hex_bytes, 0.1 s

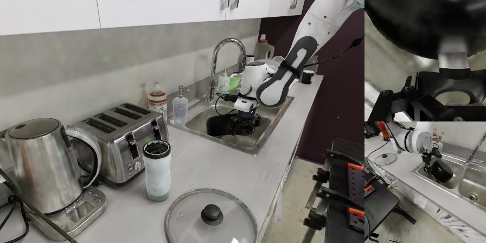R 291 524 887, 0 100 9, 98 -2 18, 84. Camera 703, 1 46 89, 100 -2 0

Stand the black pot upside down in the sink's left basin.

7EE7FF8D0800800800802
